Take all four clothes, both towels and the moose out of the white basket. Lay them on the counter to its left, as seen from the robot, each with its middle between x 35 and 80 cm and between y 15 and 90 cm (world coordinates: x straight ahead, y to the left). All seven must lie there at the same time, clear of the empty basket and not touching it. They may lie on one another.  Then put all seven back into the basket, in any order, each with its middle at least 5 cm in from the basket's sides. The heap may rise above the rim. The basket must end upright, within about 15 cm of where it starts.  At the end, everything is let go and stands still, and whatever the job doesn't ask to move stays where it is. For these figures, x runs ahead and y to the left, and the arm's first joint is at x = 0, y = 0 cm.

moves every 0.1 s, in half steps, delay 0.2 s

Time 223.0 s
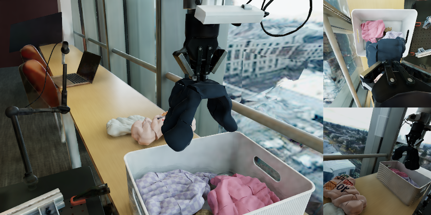C523 R518549387499600499409499459011e415457333

R522548429
R523560435
R520574446
R516586455
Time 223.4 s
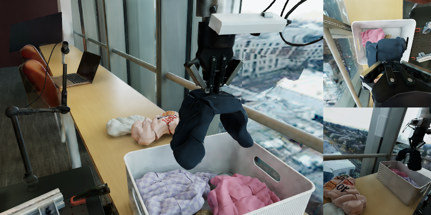C523 R524553375500600499407499463011e417457331

R511592462
R506598474
R502600481
R497602488
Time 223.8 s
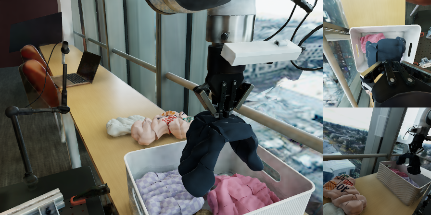C523 R528565367500600498407499463011e421459331

R494602493
R491602498
R490602500
R490600500
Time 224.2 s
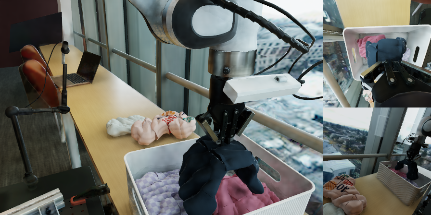C523 R529579365500600498407499462011e427462332

R490592500
R490572500
R490560500
R490550500
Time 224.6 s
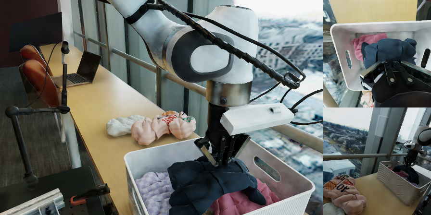C523 R529593365500600498407499462011e432466334

R488542501
R488538501
R488534501
R488530503
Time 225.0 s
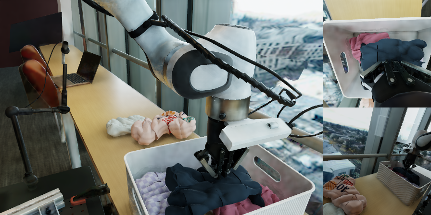C523 R529600365500600498407499462011e436468336

R488528503
R488528503
R488528503
R488524503
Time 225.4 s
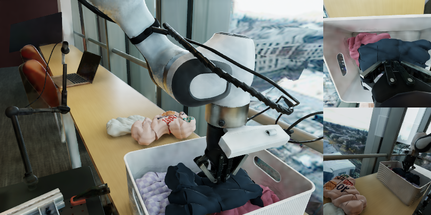C523 R529604365500600498407499462011e437470336

R488520503504502501529
R488516501504502501529
R488514501504502501527
R488512501504500501518
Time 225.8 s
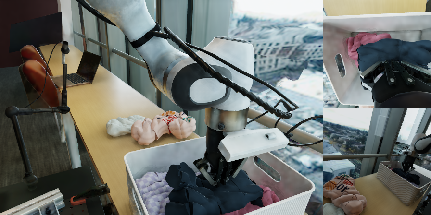C523 R529605365500600498407499462017e438471337

R486510503504500501509
R486508503
R488504503
R492500502
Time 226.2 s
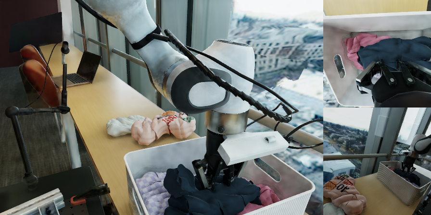C523 R529607365500600499407499463040e439471336

R494498501
R496496501
R498496500
R498494500
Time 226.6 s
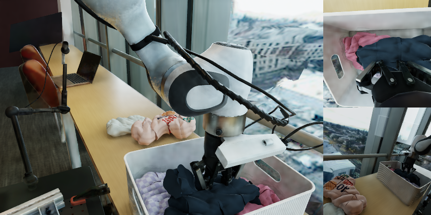C523 R528608365499600500407500463040e439471336

R498494500
R498494500
R498496499
R498496499
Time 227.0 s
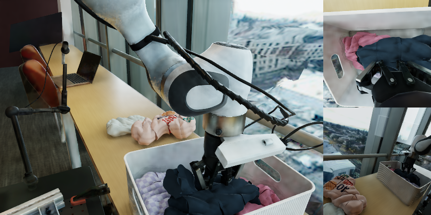C523 R528608365499600500407500463040e439471336

hold
hold
hold
R499452502500500500536
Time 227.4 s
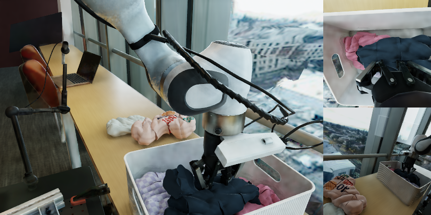C523 R528607365500600500407500463040e438470336

R497402505500500500536
R485366524498500500533
R472344544499500502523
R460372563499502502513
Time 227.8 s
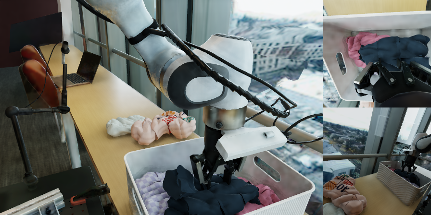C523 R528601366500600501407501462057e435468335

R454406575
R453442577
R453472577497514503500
R453490577499524502500
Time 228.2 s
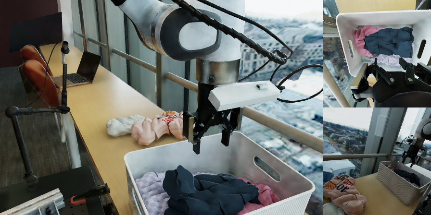C523 R524581375501600502408502461076e425461333

R459496568500528502500
R457500570500526502500
R458500574500522502500
R458500580500520502500
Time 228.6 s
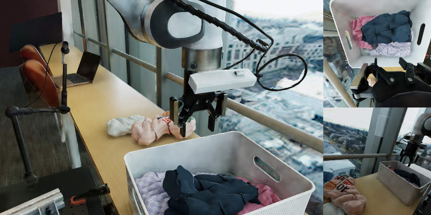C523 R518579386500600503406501467076e422460335

R457502587500520500500
R458502589502520500500
R460502590502518500500
R464504589502518500500
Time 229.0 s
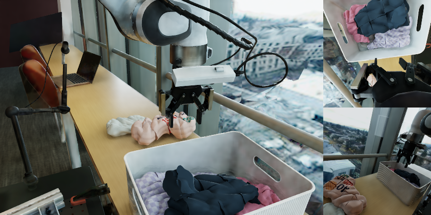C523 R510579399500600504403501476076e420460338

R467506591502518500500
R469506594501518498500
R472508597501518498500
R473510601501518498500
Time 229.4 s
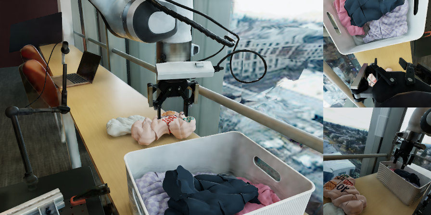C523 R502578411499600505402500483076e419460340

R477512600501518498500
R477514600501518498500
R479514600501518498500
R480514602500518498500
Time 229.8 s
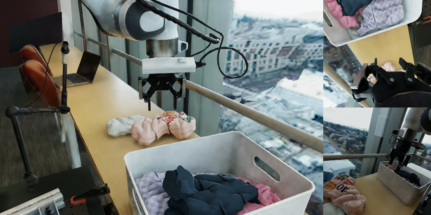C523 R494578424500600507401501489076e418461344

R480514602500518498500
R480514604500518498500
R481516601499516496500
R481516599499516496500
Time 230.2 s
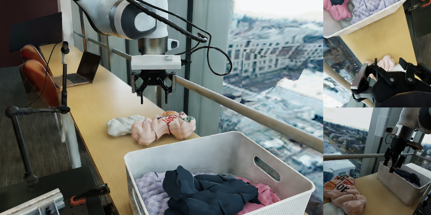C523 R487578437500600510400500497076e418462348

R481516599497516497500
R479516600497516497500
R480518602497516497500
R477518600497518497500
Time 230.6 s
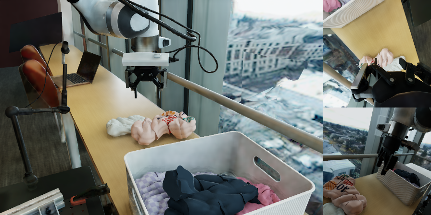C523 R481578451500599512400500503076e418465354

R477518598497518497500
R477518598495518497500
R477518598495516497500
R479518598495516497500
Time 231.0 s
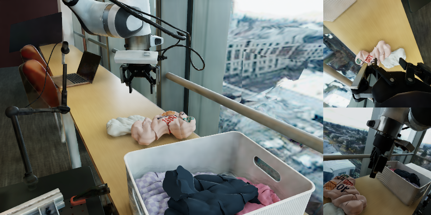C523 R474578464501599514400499510076e418469360

R479520598495516497500
R478520596495518495500
R476520596495518495500
R476520596495518495500
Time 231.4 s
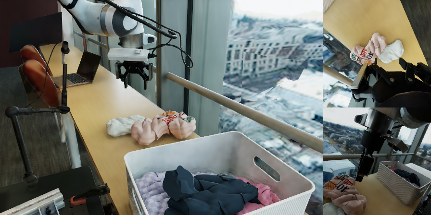C523 R468578478501599515401499516076e418473366

R480522595495516495500
R486522588493516496500
R495524571492514494500
R500524560492514494500
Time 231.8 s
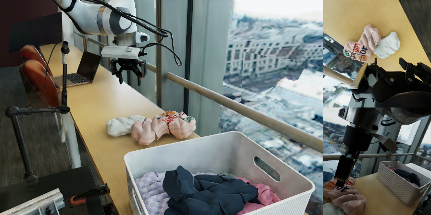C523 R460578491501599517402497522076e417479373

R504522550494512493500
R505522544494510493500
R507520535492510494500
R507520529492508492500
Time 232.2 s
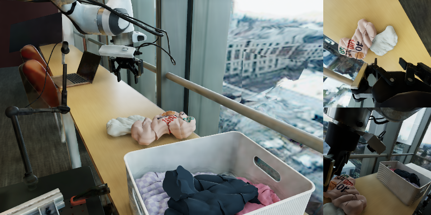C523 R457579499501599517403497526076e417485379

R508520525492508492500
R508520523492508492500
R507522521492508492500
R509522520492508492500
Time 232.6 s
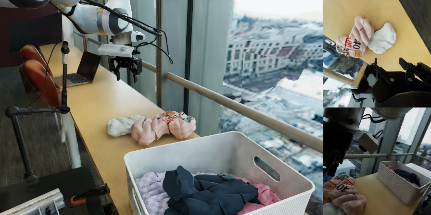C523 R456578503501599517404496527076e416488381

R510522516492508492500
R513522511492506492500
R515520504492506492500
R517520502492506492500
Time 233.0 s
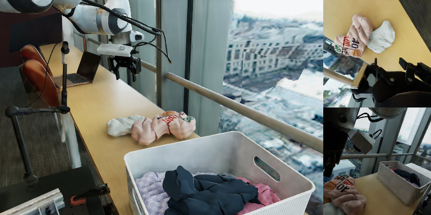C523 R454579506501599517404496529076e416490383

R516520500492506492500
R514520499492506492500
R511518502494504493500
R507512504
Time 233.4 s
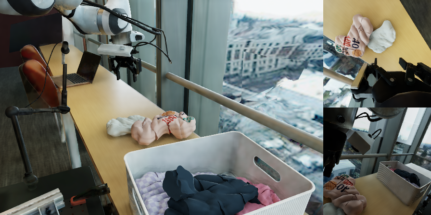C523 R455579506503599516405498530076e416492384

R505504503
R502498501
R502496500
R500496498
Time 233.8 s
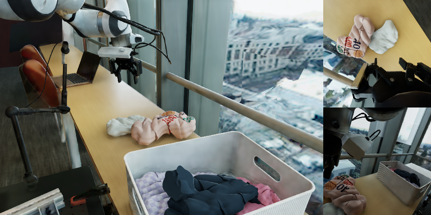C523 R456582506505599514405501531076e415494385

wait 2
R499500496
R499500496
R499500496
R497500497
R497500497
R496530491497500503500
R495560487493500504500
R496584483491500504500
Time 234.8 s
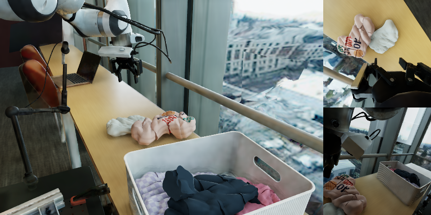C523 R457581507506599514405501531076e416495386

R496600484491500504500
R499606486491500504500
R500604490491500504500
R502600493491500504500
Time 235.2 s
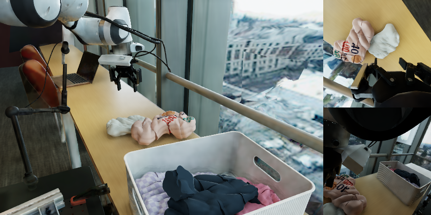C523 R455592503503600508405501531076e416498387

R504598499493500504500
R505596503493500504500
R505598505494498501500
R506598507
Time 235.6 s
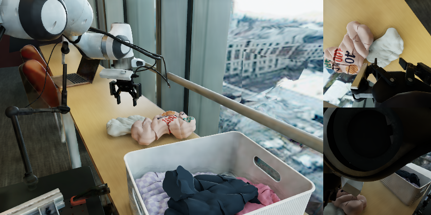C523 R454607499501600502405500532076e417505390

R507586511
R508576515
R507560521505498497500
R508552523505498497500
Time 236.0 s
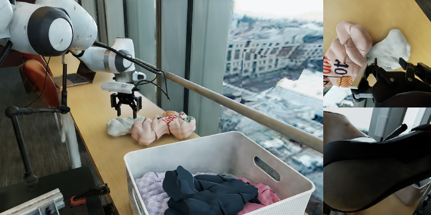C523 R454621497499600497405500532076e418514392

R508544523505498497500
R510538522505498497500
R510534522507498496500
R509532520505498497500
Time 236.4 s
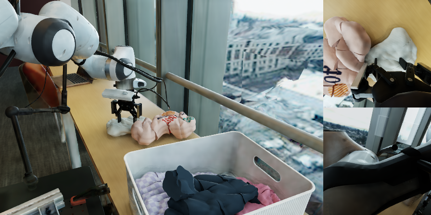C523 R454628497498600497405499532076e419519393

R508528517505496497460
R508526515505496497460
R507524513503496497460
R511524510503498497460
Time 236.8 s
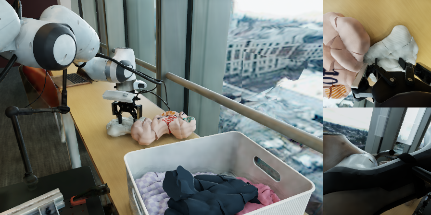C523 R454630498499600498405499532068e419521394

R510522508503498497460
R509516512503498497460
R507514511503498497460
R506514509503498497460
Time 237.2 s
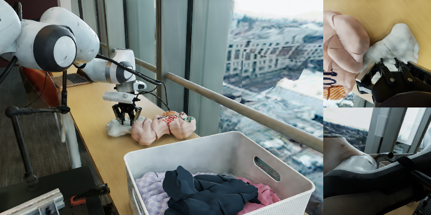C523 R454631498499600498405500532040e418522394

R504514507504498499460
R503514505
R503514505
R503514503
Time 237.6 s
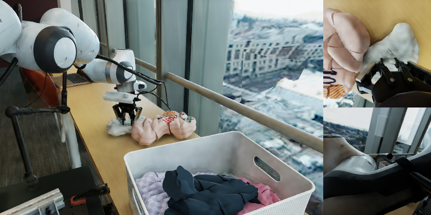C523 R455631499500600499405500531040e418523394

R503512503
R503464503
R501414504
R503366497
R505326486
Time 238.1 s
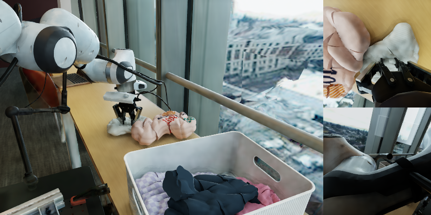C523 R455631500500600499405500531040e418522394

R500356473
R501356446493500504490
R505358427493500504490
R513352408493500506490
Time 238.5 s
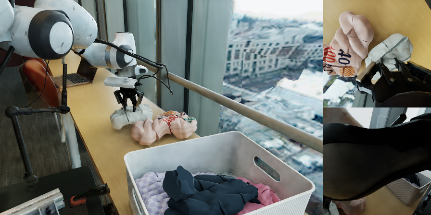C523 R458613503502600503405501531040e418513392

R506382416493500506490
R508374405493500506490
R504370400494500508490
R507356395494500508490
